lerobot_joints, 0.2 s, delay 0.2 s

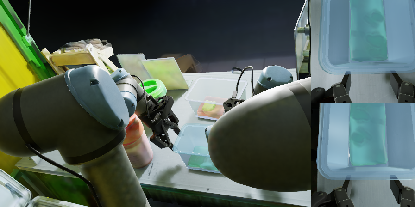R joints -62 -110 -114 -35 111 -62, 527 29 81, 0 40 -92, 100 1 0, 61. L joints -59 -107 -111 -65 69 122, 525 252 85, 1 -41 -91, -100 -1 0, 60. Camera -100 -229 866, 62 50 -60, 39 -86 -32
{"right_j1.pos": -62.1, "right_j2.pos": -109.9, "right_j3.pos": -113.9, "right_j4.pos": -34.7, "right_j5.pos": 111.0, "right_j6.pos": -61.6, "right_grip.pos": 69, "left_j1.pos": -59.3, "left_j2.pos": -106.7, "left_j3.pos": -110.8, "left_j4.pos": -65.4, "left_j5.pos": 69.0, "left_j6.pos": 121.8, "left_grip.pos": 69}

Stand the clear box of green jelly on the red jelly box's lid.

{"right_j1.pos": -61.8, "right_j2.pos": -110.2, "right_j3.pos": -113.8, "right_j4.pos": -34.5, "right_j5.pos": 110.9, "right_j6.pos": -61.2, "right_grip.pos": 69, "left_j1.pos": -59.5, "left_j2.pos": -106.8, "left_j3.pos": -111.1, "left_j4.pos": -65.2, "left_j5.pos": 68.5, "left_j6.pos": 121.7, "left_grip.pos": 69}
